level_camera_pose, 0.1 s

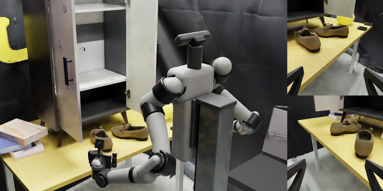R 207 818 1754, -99 8 -7, -7 0 100, 89. L -176 819 1430, 24 9 97, 97 0 -24, 89. Base. Camera 968, 0 34 94, 100 0 0
R552704688401508493493500600089 L456705607524509597597500476089 B500500500

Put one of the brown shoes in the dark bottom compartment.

R552704689401508493493499600089 B509503500
